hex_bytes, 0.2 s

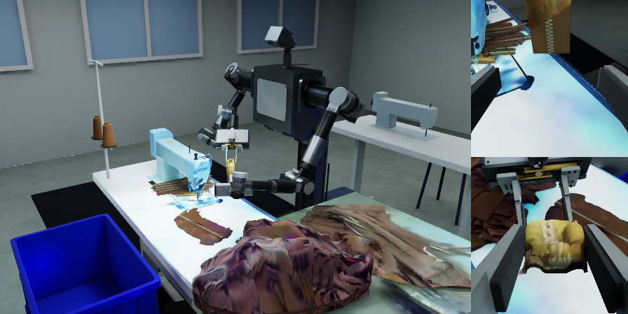R -19 636 1703, -5 52 -85, -100 2 7, 31. L -16 722 1617, -7 31 95, 100 0 8, 55. Camera 869, 0 34 94, 100 0 0

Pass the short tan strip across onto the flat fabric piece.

8B57C083D97A81670AFFF800800800800800800572
